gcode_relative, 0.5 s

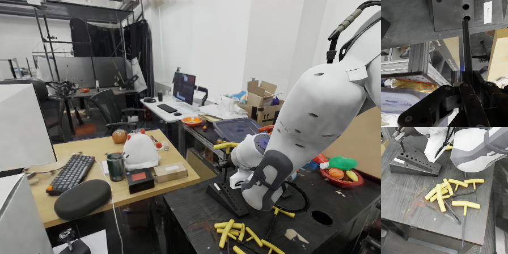R 688 8 161, 65 -37 -67, 49 87 0, 11. Camera 251 595 618, 71 -60 -36, -64 -77 1

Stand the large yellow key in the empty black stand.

G91 G1 X4.0 Y0.7 Z-5.3 A0.0 B0.0 C0.0 S0.0
